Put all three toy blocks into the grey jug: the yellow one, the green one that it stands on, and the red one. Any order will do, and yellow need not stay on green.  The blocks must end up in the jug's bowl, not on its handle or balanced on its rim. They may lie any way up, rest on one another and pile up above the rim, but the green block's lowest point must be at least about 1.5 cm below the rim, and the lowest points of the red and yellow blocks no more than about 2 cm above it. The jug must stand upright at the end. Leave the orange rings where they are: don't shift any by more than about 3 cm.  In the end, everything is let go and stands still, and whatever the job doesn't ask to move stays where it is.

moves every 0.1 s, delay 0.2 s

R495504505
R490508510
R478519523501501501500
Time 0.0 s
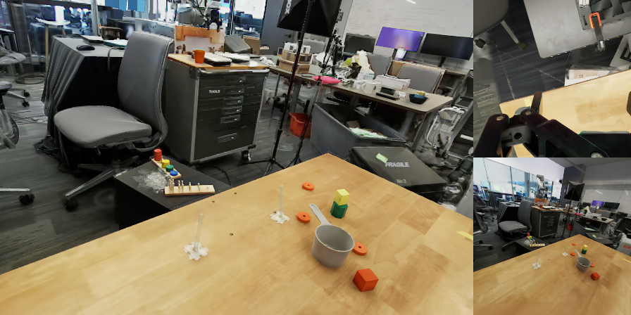C527 R659522339523597490410517459089e684430237

R467529534501502502500
R455538545500503503500
R448543552500504503500
R444546558500505503500
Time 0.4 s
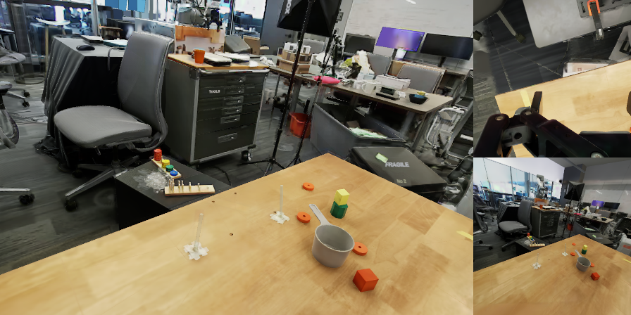C527 R652528345520598493410516459089e681427245

R443547561500505504500
R443548562500505504500
R443548563500506505500
R442547563501506505500
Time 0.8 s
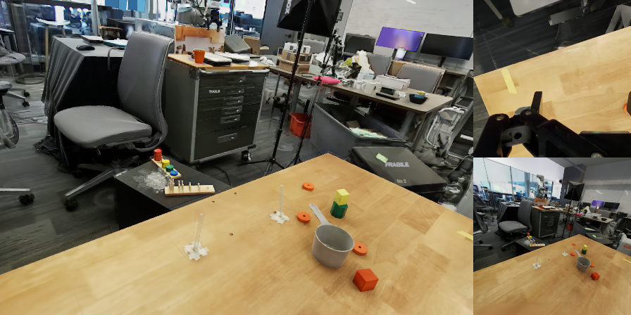C527 R636542361515599495408512462088e671425265

R442548563501506505500
R442548563501505505500
R441549563501505505500
R441550563502505505500
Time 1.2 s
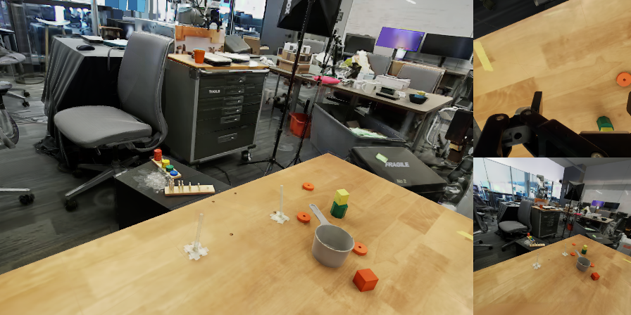C527 R621555377510599496407508465088e660429286

R441550563502505505500
R442551562501505505500
R443550562501505505500
R449545556501505504500
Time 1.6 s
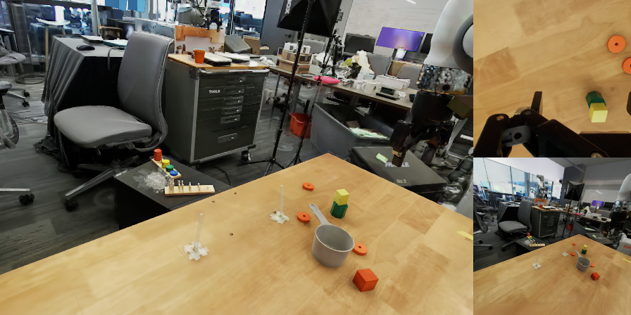C527 R605569392505600499405504468088e649440304

R455541551501504504500
R464531540501503503500
R472523532501503502500
R480513522500503502500
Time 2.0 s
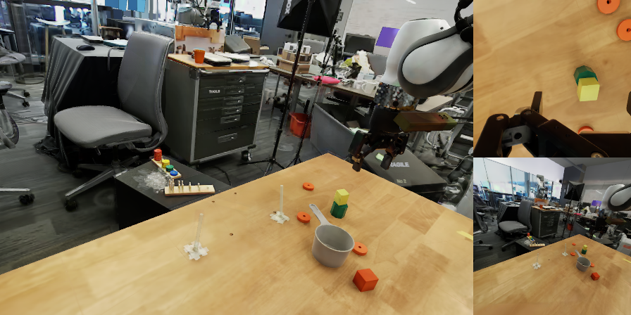C527 R593581405502600500405501470088e642452316

R486505514
R491501509
R494499505
R495499503
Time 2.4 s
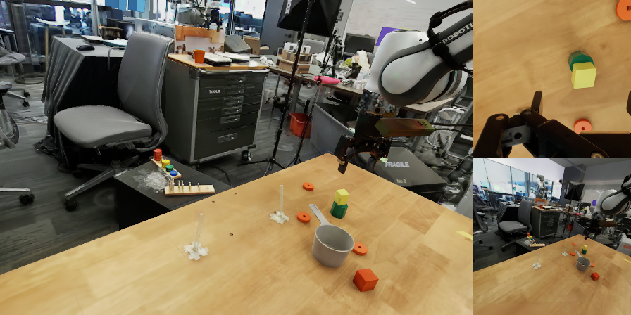C527 R590585410501600501404501471088e639458320

R495500502
R496500502
R498501501
hold
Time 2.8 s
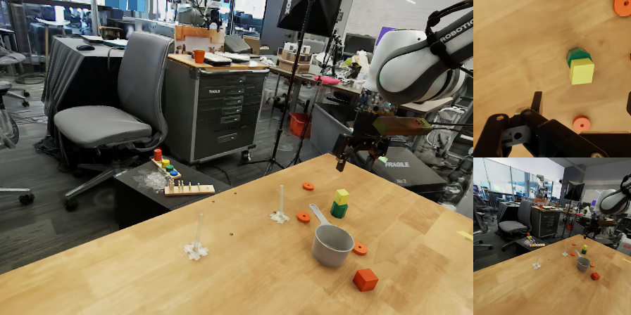C527 R589584411500600500404500472088e639458320

hold
hold
hold
hold
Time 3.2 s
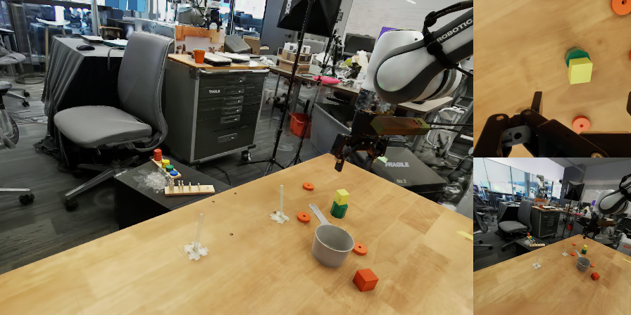C527 R588585411500600500404500473088e639459321

hold
R498506502500500500466
R495513504500501500466
R493527504500502500468
R492539503501503500479
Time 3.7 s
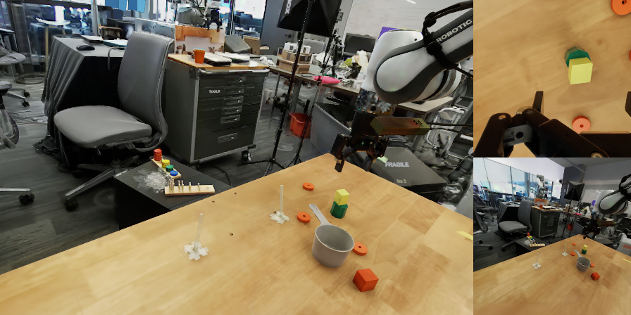C527 R588586411500600499404500473076e638460322

R492542503501502500489
R493540505
R495531504
R497523502
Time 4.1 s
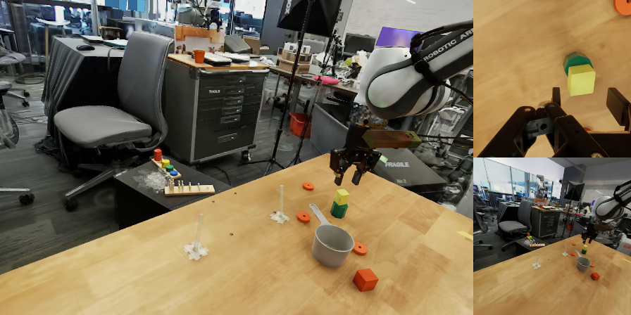C527 R587597410501600497403500475054e636465324

R498512502503500501500
R497505502503500501500
R497501503
R497499503
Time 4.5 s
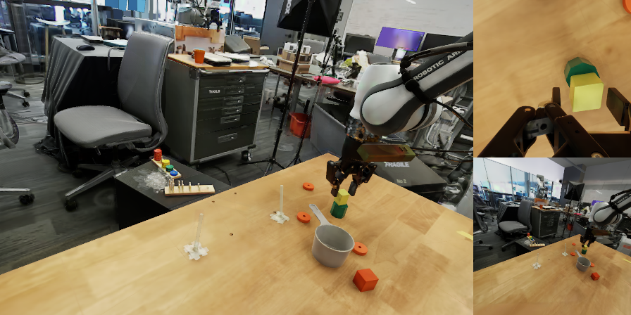C527 R587602410501600498403500476054e635469326

R498500502
R498500502
R498500501
hold
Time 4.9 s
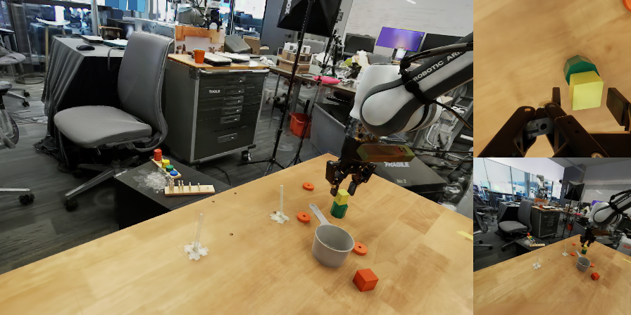C527 R587602411500600499403500476054e635469326

R501501498
R503501498
R503500499
R503499500
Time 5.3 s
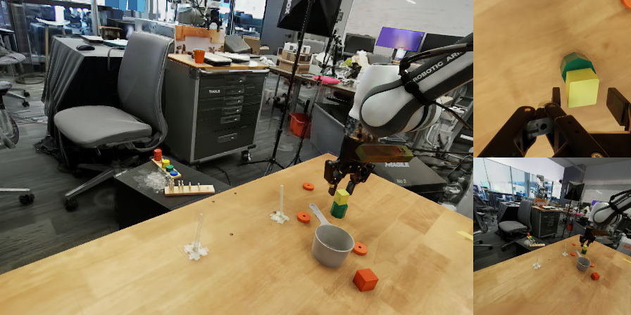C527 R586602410499600500403499475054e635469326

R502498500
R501498500
hold
hold
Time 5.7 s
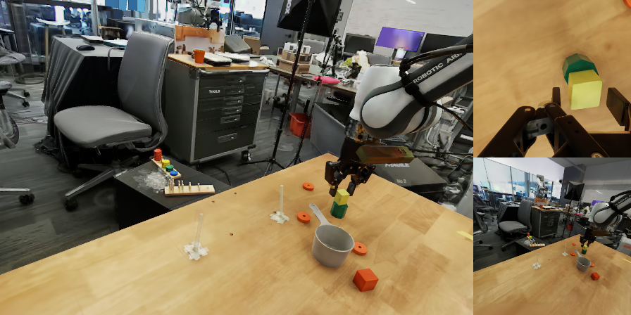C527 R586603411500600500403500476054e635469326

R500498499500500500460
R500498500500500500460
R501498500500500500460
R501498500500500500460
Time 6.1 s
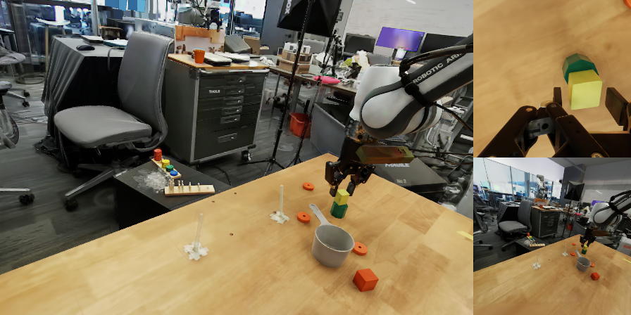C527 R586603411500600500403500476041e635469326

R501499499500500500469
R500500499500500500472
R500500499500500500472
R500500499500500500472
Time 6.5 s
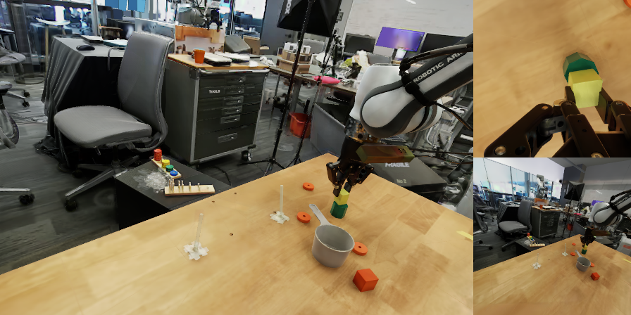C527 R586602411500600500403500476028e635469326

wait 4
R500493500
R500485500
R497476493
R495470485
R488473464
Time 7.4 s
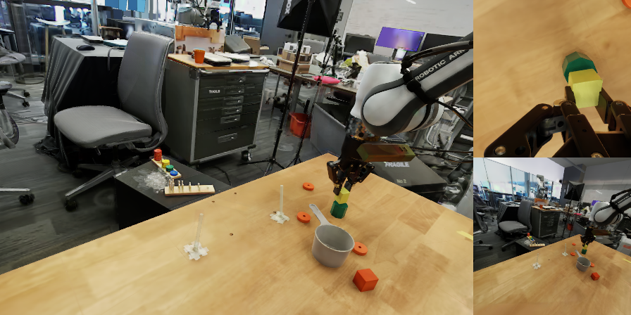C527 R586599411499600501403499476028e635467324

R482477445
R476486429
R473491422
R474495421
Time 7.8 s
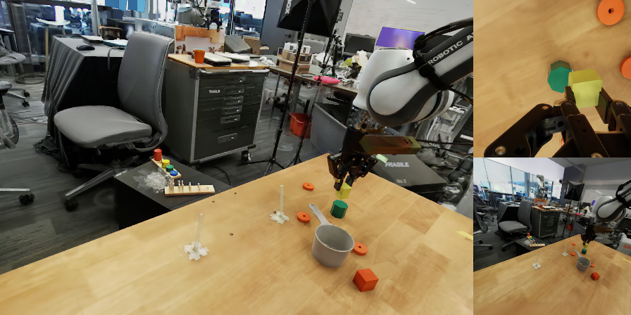C527 R580593400499600501403500476028e634459318

R476497423
R481497434
R484496445
R489496461
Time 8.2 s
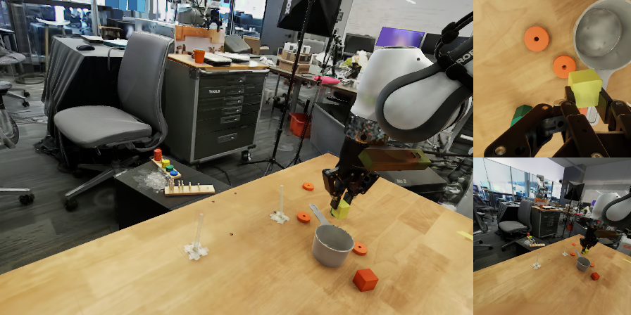C527 R571592376500600500403499476028e631452309

R493496473
R497497487
R499498495
hold
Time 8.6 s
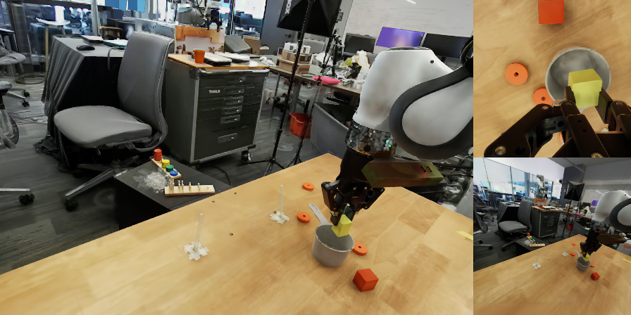C527 R568592365499600500403499476028e630449304

hold
R499499502
R499499502
hold
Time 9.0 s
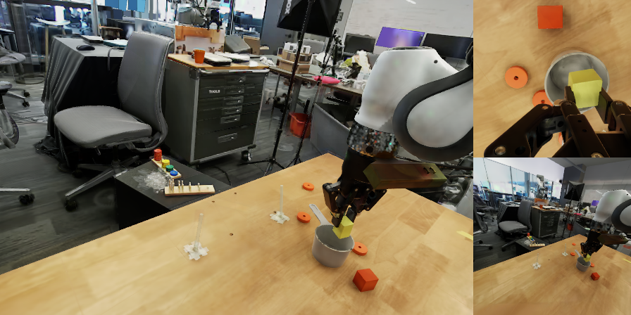C527 R568592365500600500403500476028e630448303

hold
hold
hold
hold
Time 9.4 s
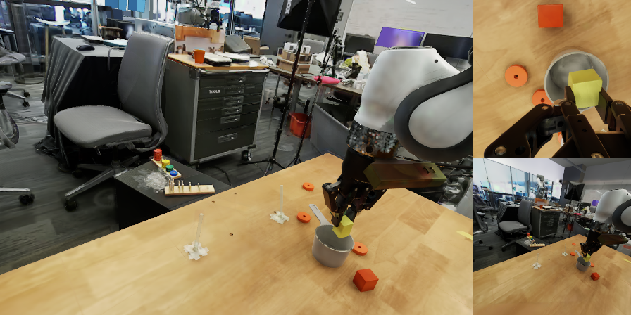C527 R568591365500600500403500476029e631448303

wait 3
R498508503
R498515505
R498525505
R498534505
R498539504
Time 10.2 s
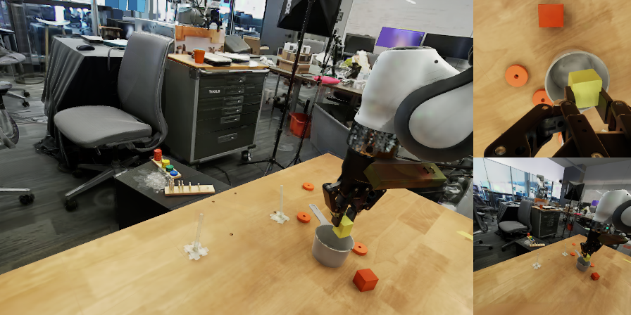C527 R568592365500600500403500476029e630449304

R497541504
R497538505
R496534505
R499529503
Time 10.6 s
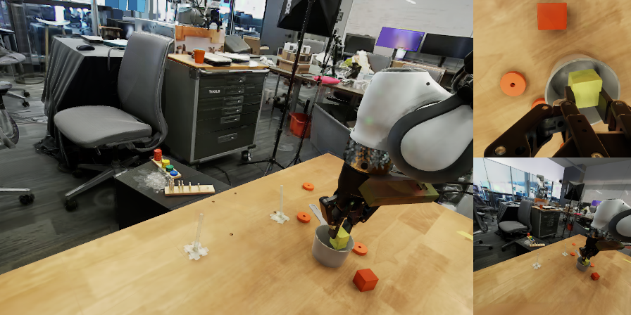C527 R568602364500600500403500476029e627453307

R501525500
R502518500
R501512501
R500508502
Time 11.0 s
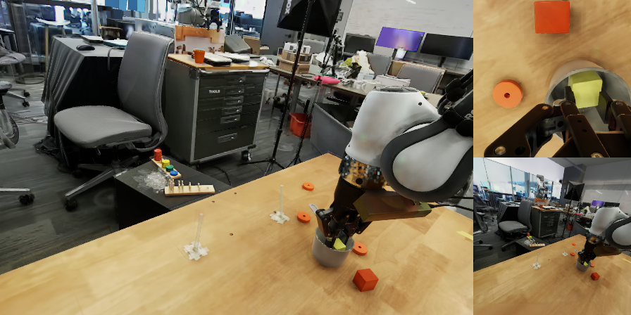C527 R568608364500600500403499476029e625457309

R500506502
R500506502
R500506502
R500505502
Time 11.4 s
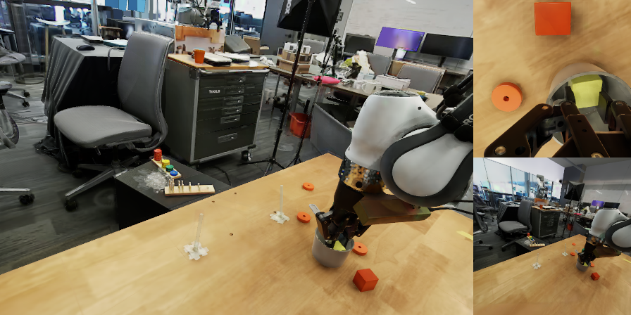C527 R569609364499600500403499476029e625458310

R500503503
R500501503
R500500502
hold
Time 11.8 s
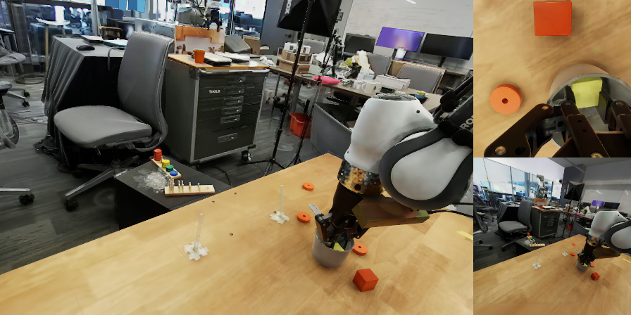C527 R568610364499600500403499476029e625459310

hold
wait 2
R501500496
R502500492
R503500492
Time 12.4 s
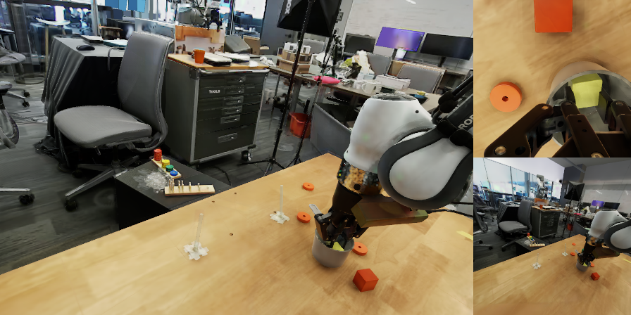C527 R568610364500600500403500476028e624459310

R504499492
R505499494500500500514
R505499495500500500506
R505498496500500500506
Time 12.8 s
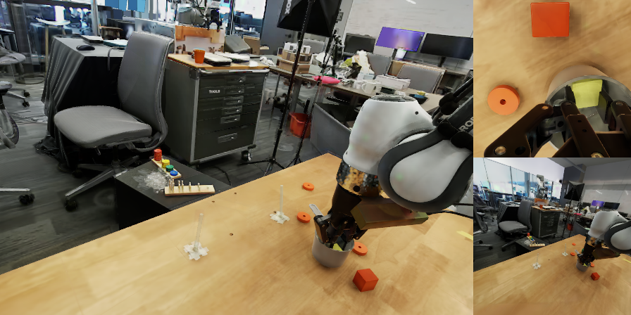C527 R568611363500600500403500475028e624459310

R504498496
R504498496
R504498496
R503497497
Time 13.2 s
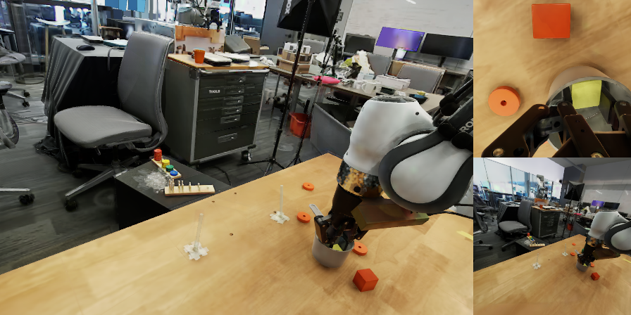C527 R568611363500600500403500475034e624459310

R502496498
R502496498
R501497499
R502491499
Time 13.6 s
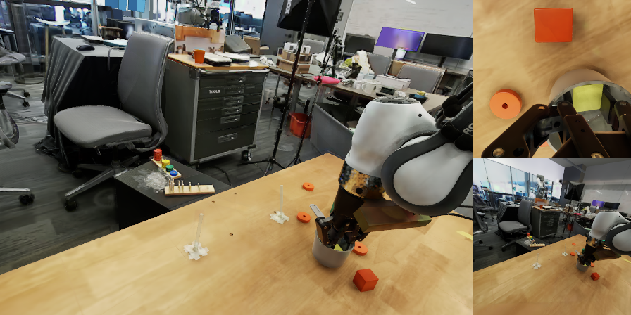C527 R569611362500600500403500475034e624458310

R502485499
R501473500
R501463500
R504463496
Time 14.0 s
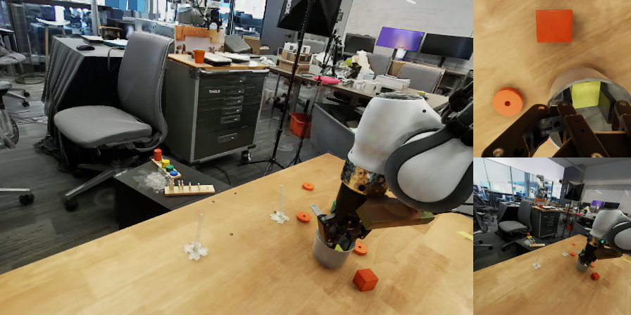C527 R569608363499600501403499475034e626456308

R508466491
R517479478
R525491466498499498500
R530500459498499498525
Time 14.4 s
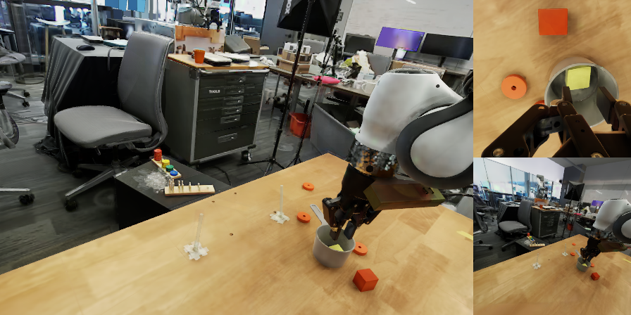C527 R570597362499600502403499475034e629450304

R530505458499499499525
R524504467499499500522
R518503476500499500513
R510500487
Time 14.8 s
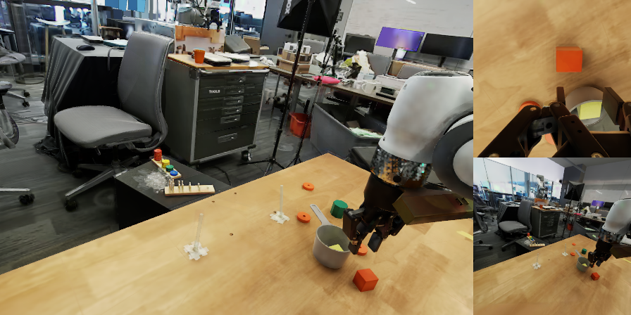C527 R579599350501600500403501474056e632445300

R503499495
R500498499
R498498502
R498499502
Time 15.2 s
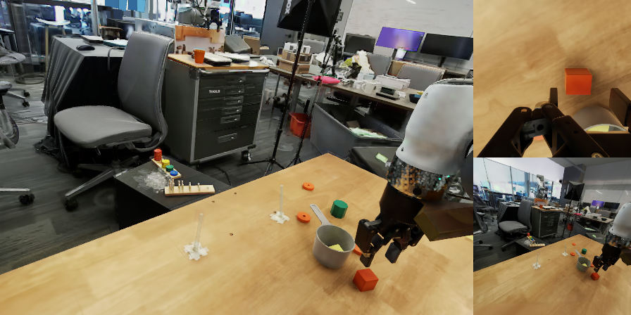C527 R582599346501600500404501474059e633443299

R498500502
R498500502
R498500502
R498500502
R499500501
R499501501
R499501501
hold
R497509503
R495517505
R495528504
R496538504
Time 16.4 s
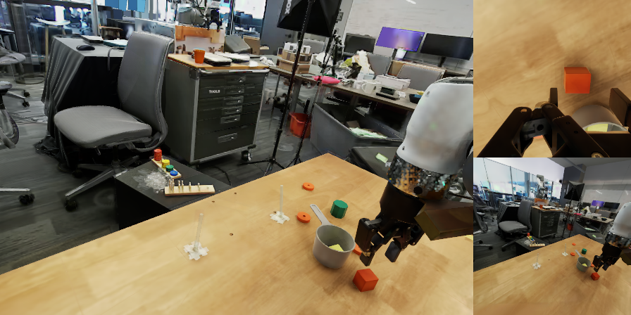C527 R581599347500600500404500474059e633444299

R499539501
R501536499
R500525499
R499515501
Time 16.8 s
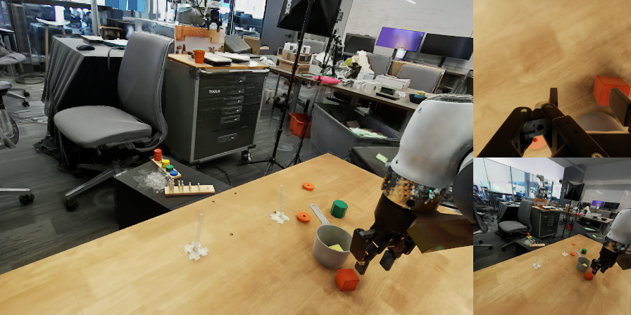C527 R581607347500600500404500474059e630448302

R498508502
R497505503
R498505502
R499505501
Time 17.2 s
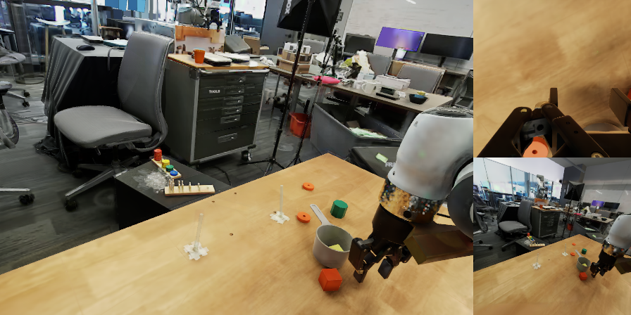C527 R582610346500600500404500474059e628450304

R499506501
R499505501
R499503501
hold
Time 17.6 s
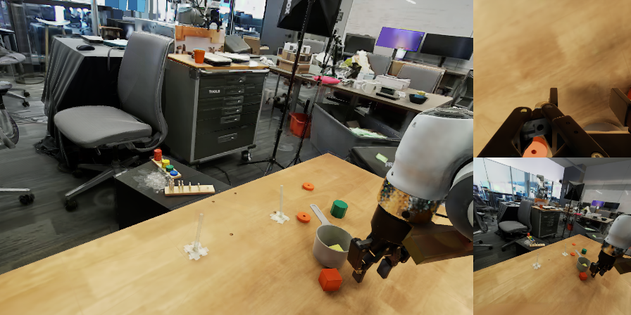C527 R581611347501600500404501474059e628451304

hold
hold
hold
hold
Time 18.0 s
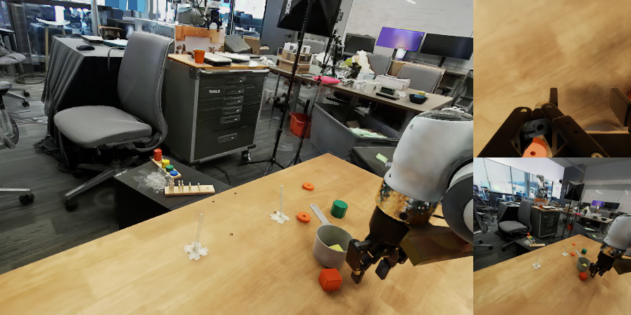C527 R581611347501600500404501474059e627451304

R501492499
R501484499
R499470499
R497456498
R485453494499503500500
R473454490498505499500
R462466486498507499500
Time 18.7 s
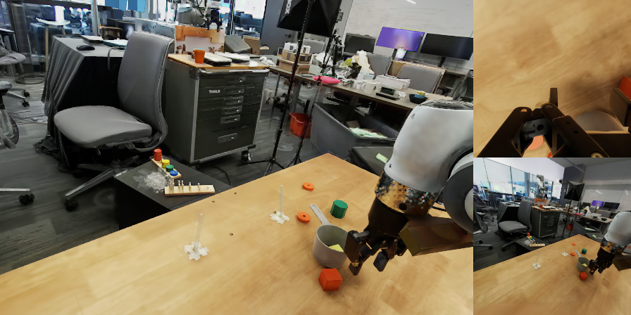C527 R578604349499600502403500474059e629448302

R456477486498508499500
R463488488497507499500
R472495491497505499500
R485500495497503499500
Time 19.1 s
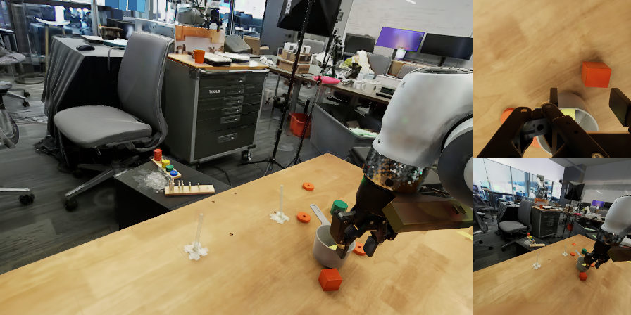C527 R566595346499600503402499480059e629445297

R494503497497502499500
R499503497497502499500
R500502496497502499500
R500500496497501499500
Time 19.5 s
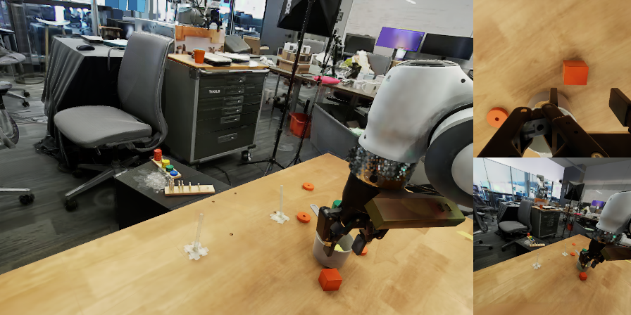C527 R562595346499600503402499482059e627446296

R500500497497501499500
R500500497497501499500
R500500497
R499500498
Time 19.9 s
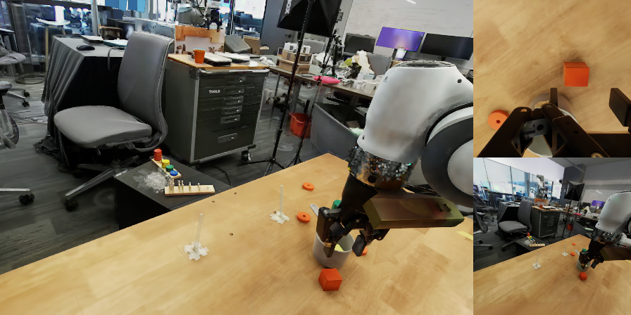C527 R562595345500600501401500484059e627446296

R499500498
hold
hold
hold
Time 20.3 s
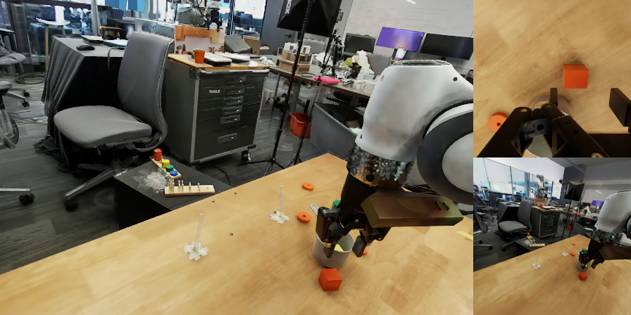C527 R562595345500600500401500484059e627446296

hold
hold
R499506502
R496513504
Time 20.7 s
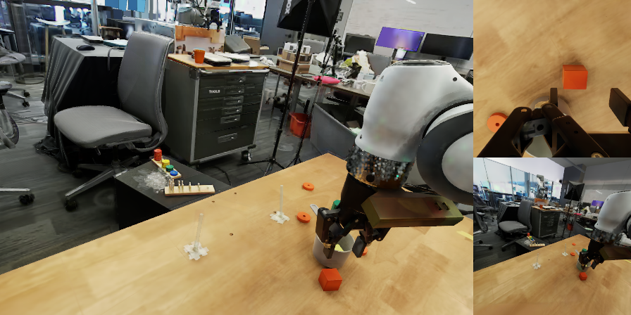C527 R562595345500600500401500483059e626447297

R496526504
R496537504
R496539503
R496537504
R497529503
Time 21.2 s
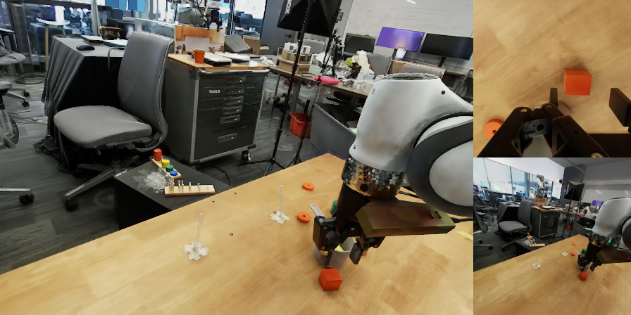C527 R562603345502600499401501483059e623451299

R499522501
R499512502
R498505502
R497501503
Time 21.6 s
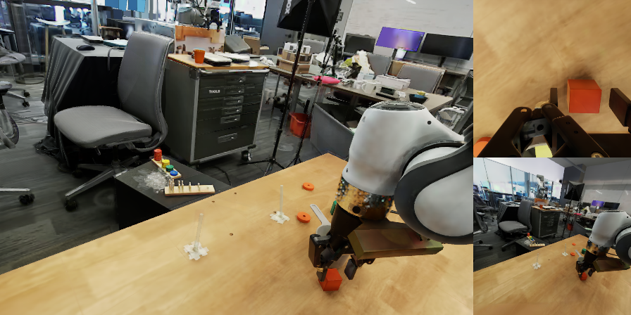C527 R563611344502600498401502483059e620456302

R497499504
R497499503
R498500503
R499500502
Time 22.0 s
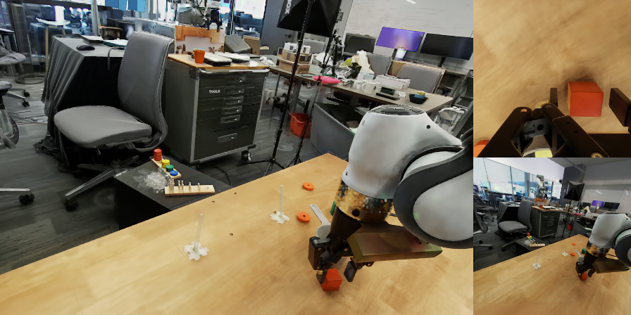C527 R562611344501600499401501483059e620456302

hold
hold
R502500499
R502500499
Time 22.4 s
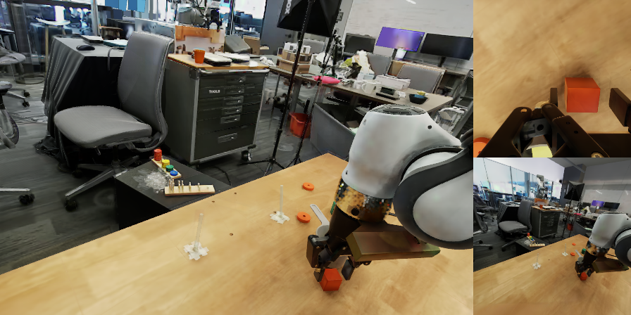C527 R561611345500600500401500484059e620456302

R502500499
hold
hold
hold
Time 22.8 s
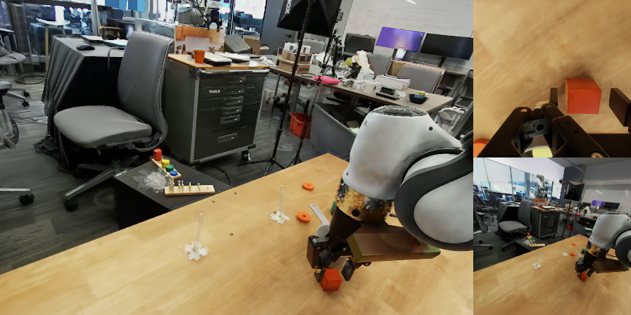C527 R562611345500600500401500484059e619456302

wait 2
R500498500500500500460
R500498500500500500460
R500498500500500500460
R500498500500500500460
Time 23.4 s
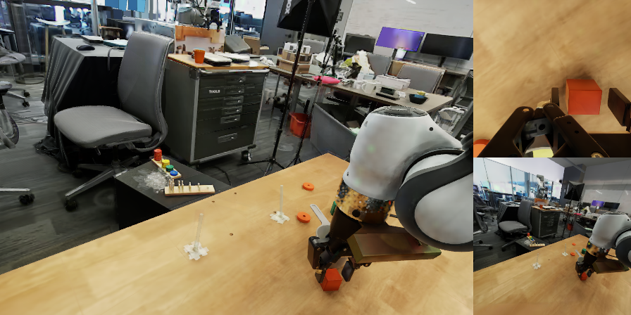C527 R562611345500600500401500484046e619456302

R500498500500500500464
R501499500500500500468
R501499500500500500468
R501499500500500500468
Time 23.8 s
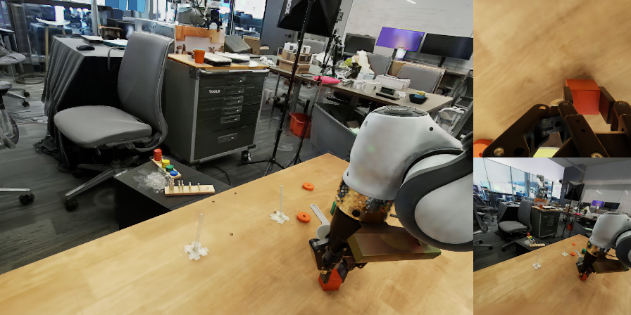C527 R562611345500600500401500484033e620456302

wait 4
R500492499
R500485499
R500467501500498500490
R501452502500496499490
R505445509499492499490
